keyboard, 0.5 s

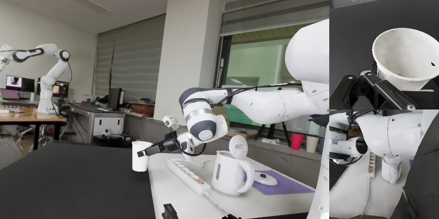R -65 220 706, -86 47 19, 24 4 97, 78. Camera 364, 1 5 100, 99 -12 0

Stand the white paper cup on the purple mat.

> d53 r3 s22 e2
